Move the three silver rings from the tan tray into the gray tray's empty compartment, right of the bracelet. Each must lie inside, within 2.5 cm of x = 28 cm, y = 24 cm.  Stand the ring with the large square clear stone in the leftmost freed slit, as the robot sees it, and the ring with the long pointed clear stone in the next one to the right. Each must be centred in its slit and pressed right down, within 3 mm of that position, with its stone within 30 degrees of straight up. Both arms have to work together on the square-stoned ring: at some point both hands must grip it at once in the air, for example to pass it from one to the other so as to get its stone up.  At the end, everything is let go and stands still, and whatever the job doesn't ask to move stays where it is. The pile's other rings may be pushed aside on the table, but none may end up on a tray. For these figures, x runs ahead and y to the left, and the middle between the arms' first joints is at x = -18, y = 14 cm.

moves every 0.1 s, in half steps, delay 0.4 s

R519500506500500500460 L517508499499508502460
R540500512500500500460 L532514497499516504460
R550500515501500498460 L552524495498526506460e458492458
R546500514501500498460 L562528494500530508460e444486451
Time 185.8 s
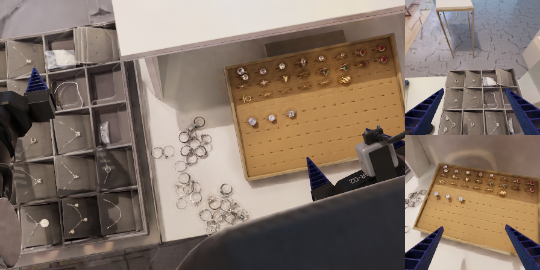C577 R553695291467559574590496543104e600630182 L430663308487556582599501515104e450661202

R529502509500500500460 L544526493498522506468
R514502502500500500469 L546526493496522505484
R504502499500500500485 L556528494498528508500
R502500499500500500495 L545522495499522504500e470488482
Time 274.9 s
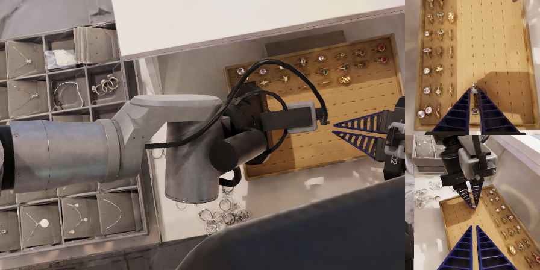C577 R550687295417549528517474595008e635595247 L529706304547581534515530406015e443615262

R520500508 L500500500500498508500
R517500507 L500502500499498510500
R515500505 L500500500500498508500
R513500504 L498500499500498508500
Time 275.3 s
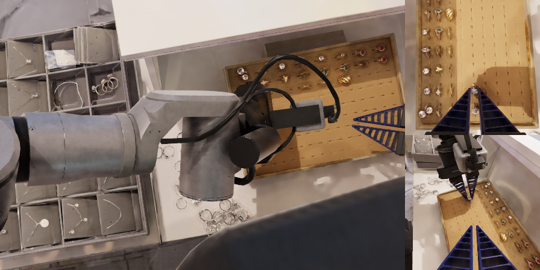C577 R557687297418549528517474595008e635592247 L529706304542584533515530406015e447613264

R515502505 L498500499498498508500
R515502505 L498502499498498508500
R510500503 L498502501497496516500
R504500501 L500502500495494524500
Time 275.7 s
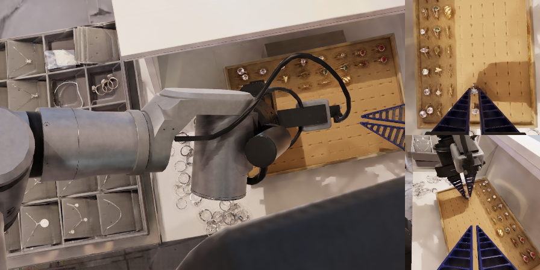C577 R560686298418549528517474595008e635591248 L530706304537587533515530406015e451612265

L500500500497494524500e553500504
L499500502496494520500e544506499
L498502499497496510500
hold
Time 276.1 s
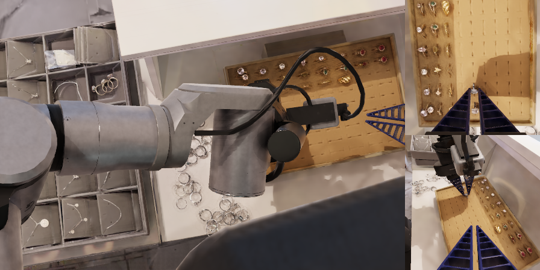C577 R562686298418549528517474595008e635591248 L530706304528590532514529405015e456610266

hold
hold
hold
hold
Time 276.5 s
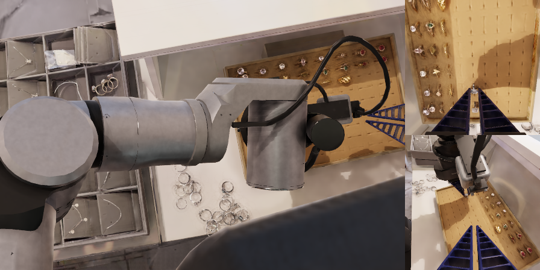C577 R562686298418549528517474595008e635591248 L530706304518593531514529405015e464610266

hold
hold
L496502501
L496502501
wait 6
L498502499500500500510
L498502499500500500510
L500500500500500500507
L504498501
L504498501
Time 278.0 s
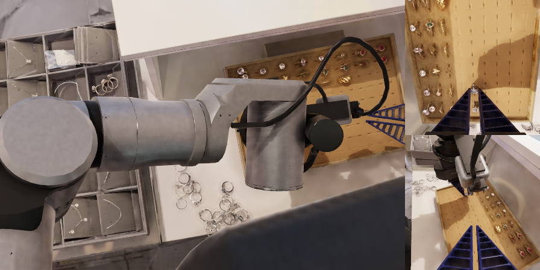C577 R562686298418550528517474595008e635591248 L529706304517593531514529405016e464610266

hold
L501484496
L500472492
L483460487
L466456481
L453448477
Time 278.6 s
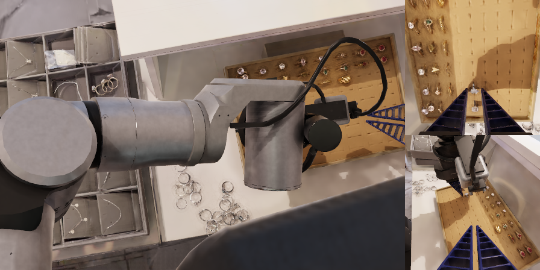C577 R562686298418550528517474595008e635591248 L529706303517594531514529405024e463610267

L451444470
L472466481e459486496
L494490492e486504498
L503500497
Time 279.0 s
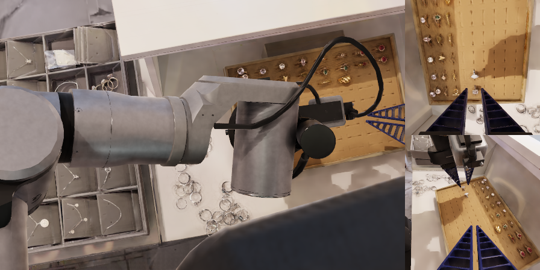C577 R562686298418550528517474595008e635591248 L524698301517593531514529405024e457605267

hold
hold
hold
hold
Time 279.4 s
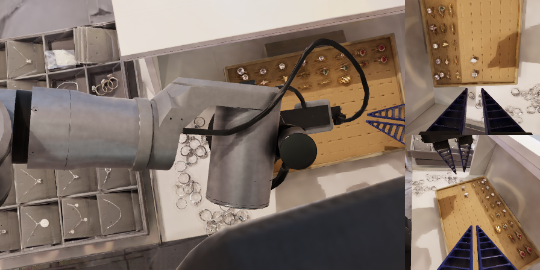C577 R562686298418550528517474595008e635591248 L519692298517593531514529405024e450602267

hold
hold
hold
hold
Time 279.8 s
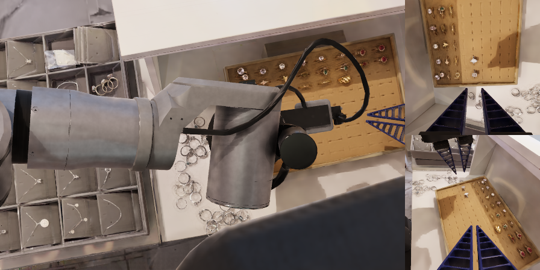C577 R562686298418550528517474595008e635591248 L519692298517593531514529405024e450602267

hold
hold
hold
hold
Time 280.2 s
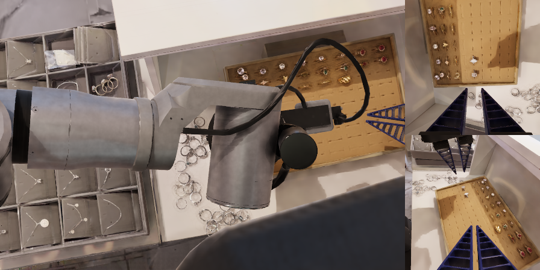C577 R562686298418550528517474595008e635591248 L519692298517593531514529405025e450602267

done
